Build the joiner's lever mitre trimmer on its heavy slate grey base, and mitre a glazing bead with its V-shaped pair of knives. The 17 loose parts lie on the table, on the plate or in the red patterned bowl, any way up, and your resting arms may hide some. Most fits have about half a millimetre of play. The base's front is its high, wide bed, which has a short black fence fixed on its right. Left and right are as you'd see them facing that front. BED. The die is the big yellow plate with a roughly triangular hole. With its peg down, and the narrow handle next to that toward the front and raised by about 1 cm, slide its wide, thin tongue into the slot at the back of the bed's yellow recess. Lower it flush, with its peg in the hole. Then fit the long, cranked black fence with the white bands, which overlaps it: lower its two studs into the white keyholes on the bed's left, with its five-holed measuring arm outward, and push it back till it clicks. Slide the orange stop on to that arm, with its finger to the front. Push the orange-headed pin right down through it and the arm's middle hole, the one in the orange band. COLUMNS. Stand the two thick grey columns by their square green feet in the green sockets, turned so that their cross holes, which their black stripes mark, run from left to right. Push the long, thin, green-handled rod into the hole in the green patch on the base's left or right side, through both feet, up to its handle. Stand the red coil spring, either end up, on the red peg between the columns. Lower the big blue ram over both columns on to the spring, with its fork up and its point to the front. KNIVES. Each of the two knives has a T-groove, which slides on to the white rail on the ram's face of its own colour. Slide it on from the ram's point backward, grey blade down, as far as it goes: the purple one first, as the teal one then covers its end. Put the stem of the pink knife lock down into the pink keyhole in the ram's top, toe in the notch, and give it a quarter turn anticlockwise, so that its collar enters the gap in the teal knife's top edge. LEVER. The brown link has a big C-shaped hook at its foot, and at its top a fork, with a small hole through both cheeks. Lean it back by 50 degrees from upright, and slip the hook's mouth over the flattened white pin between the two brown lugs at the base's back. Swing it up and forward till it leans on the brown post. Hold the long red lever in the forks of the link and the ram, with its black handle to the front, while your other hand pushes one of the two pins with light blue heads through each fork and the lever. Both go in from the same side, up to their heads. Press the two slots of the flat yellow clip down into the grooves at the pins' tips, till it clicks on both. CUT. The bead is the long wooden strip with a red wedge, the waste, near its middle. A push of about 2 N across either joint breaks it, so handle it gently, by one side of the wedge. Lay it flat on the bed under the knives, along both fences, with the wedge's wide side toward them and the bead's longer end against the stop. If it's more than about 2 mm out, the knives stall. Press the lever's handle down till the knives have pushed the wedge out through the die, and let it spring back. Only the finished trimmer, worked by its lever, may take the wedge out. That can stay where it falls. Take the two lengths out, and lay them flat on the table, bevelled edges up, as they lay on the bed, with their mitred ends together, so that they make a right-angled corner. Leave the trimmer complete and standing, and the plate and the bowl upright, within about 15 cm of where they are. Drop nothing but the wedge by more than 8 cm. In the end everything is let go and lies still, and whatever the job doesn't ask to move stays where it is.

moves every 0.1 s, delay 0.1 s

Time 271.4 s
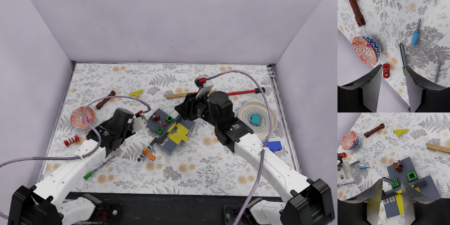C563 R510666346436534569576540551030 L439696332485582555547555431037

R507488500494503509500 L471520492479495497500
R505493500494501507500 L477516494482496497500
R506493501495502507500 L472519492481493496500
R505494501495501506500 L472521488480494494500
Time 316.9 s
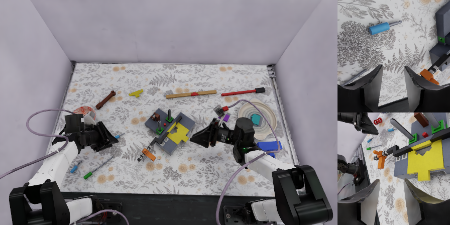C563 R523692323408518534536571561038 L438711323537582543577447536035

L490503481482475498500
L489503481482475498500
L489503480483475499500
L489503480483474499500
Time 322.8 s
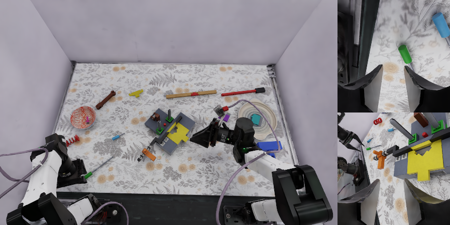C563 R523692323408518535536571561038 L411715285489597480474517595035

L498494510505519493500
L498494511505519493500
L498494511505519493500
L497494511506518493500
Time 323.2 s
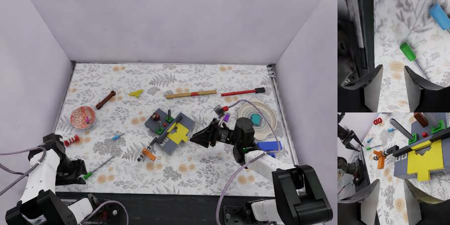C563 R523692323408518535536571561038 L411715285492598480491519598035

L497494510506518493500
L497494511507518493500
L497493511507518493500
L497493512507519493500
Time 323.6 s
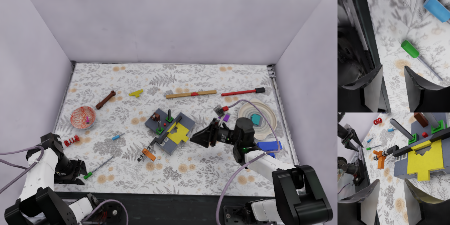C563 R523692323408518535536571561038 L410714284495598481508519598035

L497493512507519493500
L498493511507519492500
L498494510507519492500
L497493510507520492500
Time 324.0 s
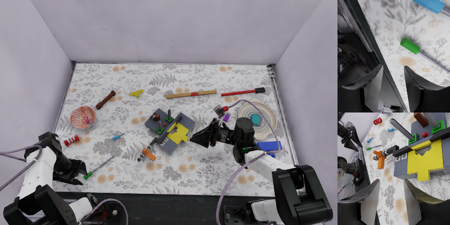C563 R523692323408518535536571561038 L410714284498599483525517595035

L497493510508520493500
L497493510508520493500
L498493510508520492500
L498492510509521492500
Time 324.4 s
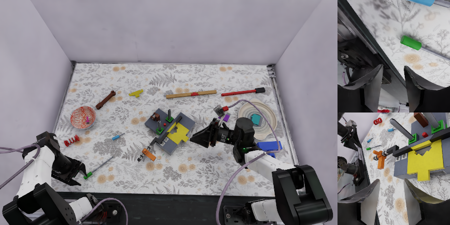C563 R523692323408518535536571561038 L410713284501599484542514590035

L498492510509521492500
L498492509509522492500
L499492509509522492500
L499492510509523492500
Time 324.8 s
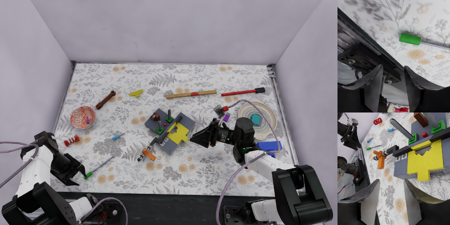C563 R523692323408518535536571561038 L409712284504599487558508581035

L499492510510523491500
L499493510509517493500
L499494510508511495500
L500495510507506496500
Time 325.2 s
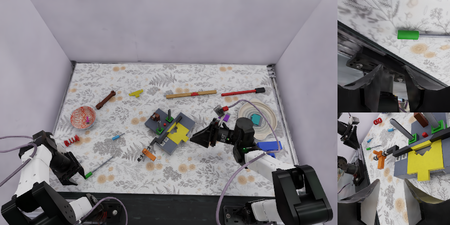C563 R523692323408518535536571561038 L409711284508599489572502569035

L500495510506504497500
L500495510506502497500
L499495510506502498500
L499496509505501498500
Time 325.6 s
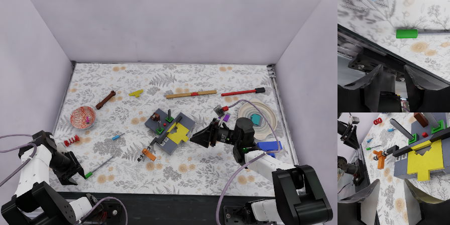C563 R523692323408518535536571561038 L409711284509599491575499566035

L500497507503501499500
L500499504
hold
hold
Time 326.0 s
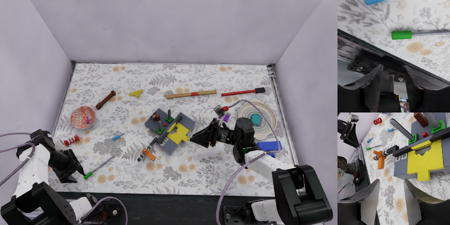C563 R523692323408518535536571561038 L409710286511599494576496565035

hold
hold
L499500500502506499500
L499499500504513497500
L499498500506519496500
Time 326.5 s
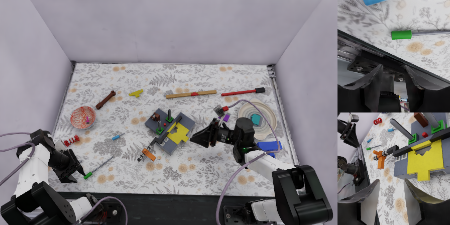C563 R523692323408518535536571561038 L409710286511599494577495564035

L498497501507521495500
L498497501508523495500
L498497501508523495500
L499497500508524495500
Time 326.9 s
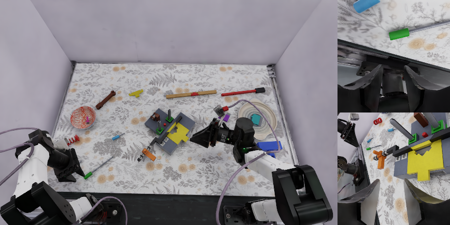C563 R523692323408518535536571561038 L408710286515599498587488547035

L500497500509524495500
L500497500509524495500
L500497500510524495500
L500497501511524496500
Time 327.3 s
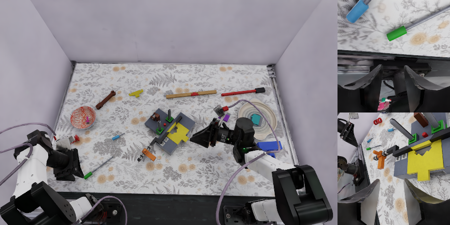C563 R523692323408518535536571561038 L408709287520598500595481526035

L500497501511524496500
L501497502512524497500
L501498501512524497500
L502499501513523497500
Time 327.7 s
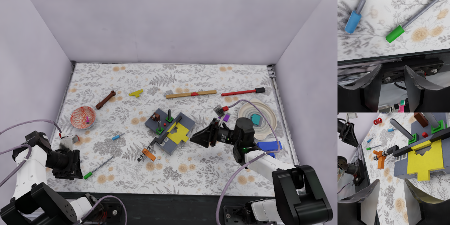C563 R523692323408518535536571561038 L407709287523597504597476503035

L502500500513523497500
L504501500513523497500
L505503499513524497500
L507505498513524497500
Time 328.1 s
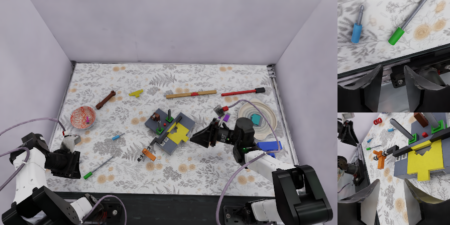C563 R523692323408518535536571561038 L406709288526596510595476480035

L507505498514524497500
L507506498515524498500
L507506499516524499500
L507507500516523499500
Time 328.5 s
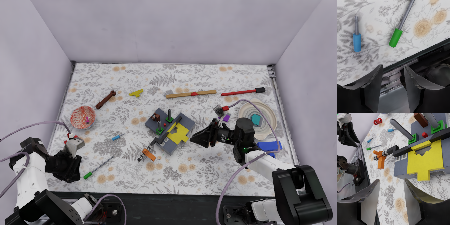C563 R523692323408518535536571561038 L406710288530594515588479457035

L507508501516523500500
L506509502516521501500
L506509502516519501500
L506508502514516501500
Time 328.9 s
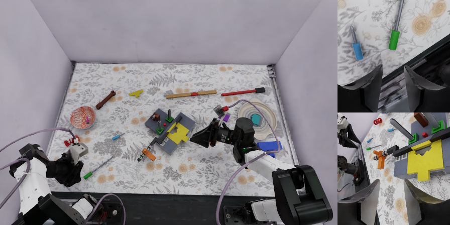C563 R523692323408518535536571561038 L407711287533592521577486438035

L505507503513514501500
L506507503511512501500
L506506502510509501500
L505505502509507501500
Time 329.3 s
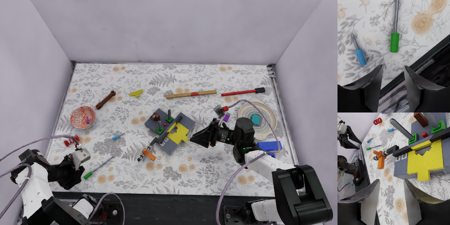C563 R523692323408518535536571561038 L407713287535590525569494428035

L505505501508506500500
L505505501506504499500
L506504501504503499500
L506503501503501498500
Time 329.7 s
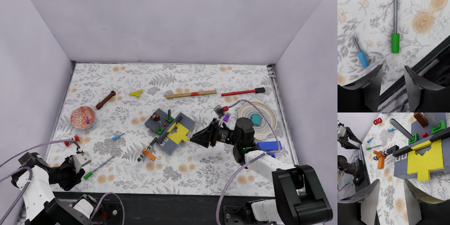C563 R523692323408518535536571561038 L407714287534590528565499424035

L506503501503500498500
L506503501503500498500
L505503501
L503501501
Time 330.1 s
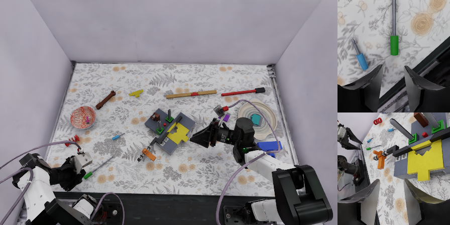C563 R523692323408518535536571561038 L408714287536589529564500423035

hold
hold
hold
hold
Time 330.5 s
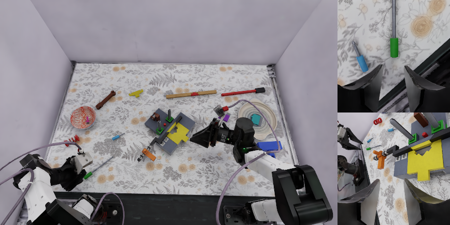C563 R523692323408518535536571561038 L408714288536588531564501423035

hold
L503504502
L505507504
L507510506
L507510507
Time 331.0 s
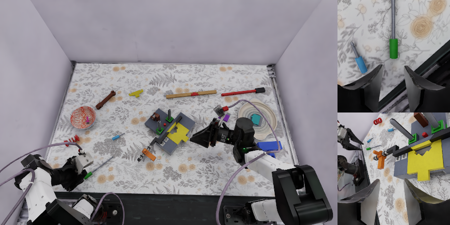C563 R523692323408518535536571561038 L409716288536588531564500423035

L506511508
L505511508
L504509507
L503507507
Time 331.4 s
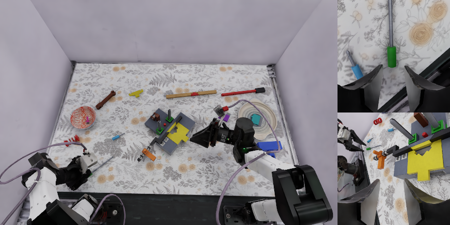C563 R523692323408518535536571561038 L411719289536588530563500422035

L502507506
L503507506
L503507505
L503507505
